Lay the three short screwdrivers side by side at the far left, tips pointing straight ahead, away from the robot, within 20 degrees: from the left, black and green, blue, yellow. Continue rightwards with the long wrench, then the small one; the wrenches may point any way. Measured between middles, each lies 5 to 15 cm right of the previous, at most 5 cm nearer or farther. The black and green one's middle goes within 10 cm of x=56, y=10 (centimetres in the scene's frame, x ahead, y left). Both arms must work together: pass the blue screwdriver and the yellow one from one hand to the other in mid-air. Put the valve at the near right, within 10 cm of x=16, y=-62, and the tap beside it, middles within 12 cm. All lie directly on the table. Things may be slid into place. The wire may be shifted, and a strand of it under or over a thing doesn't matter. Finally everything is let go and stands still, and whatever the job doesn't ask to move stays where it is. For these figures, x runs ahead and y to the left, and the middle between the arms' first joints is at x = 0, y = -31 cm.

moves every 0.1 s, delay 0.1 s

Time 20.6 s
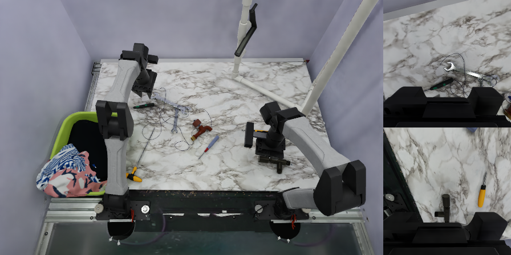C562 R580718340500600500518500598046 L445720409504597526599499487039

L496503503501424493500
L496498505503423494500
L495497505503423495500
L495498501503423496506
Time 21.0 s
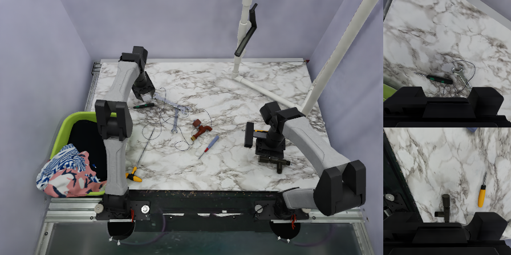C562 R580718340500600500518500598046 L447721408494597523584493554039

L494501499503424497506
L494502498504426498505
L494502499506427499500
L495501501507440501500
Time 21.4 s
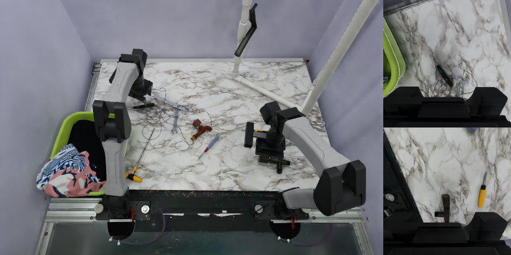C562 R580718340500600500518500598046 L447721407483597517529489595045

L496501501506453502500
L495501503505469502500
L492501503503481503500
L492502502501489503500
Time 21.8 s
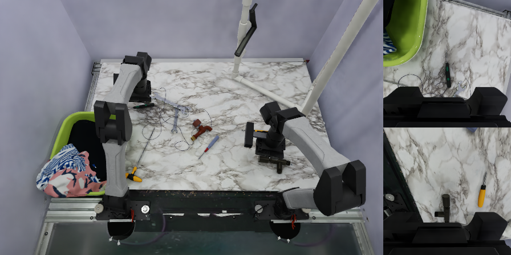C562 R580718340500600500518500598046 L448720407477596513486484598045

L493502501501493503500
L494502501501495503500
L494502501500496503500
L495501501500498502500
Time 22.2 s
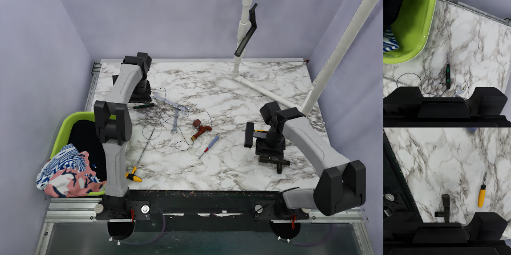C562 R580718340500600500518500598046 L447721407475596512481483597045

L497501501
L498501501
hold
hold
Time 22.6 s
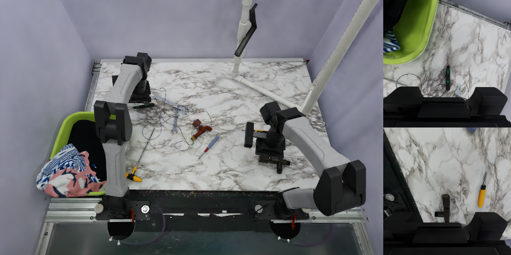C562 R580718340500600500518500598046 L446721407474596512480483596045

hold
L498507502499500500500
L495514503497500500500
L491529506495499501500
L487544509492499501500
L485551508491499501500
L485550507493499501500
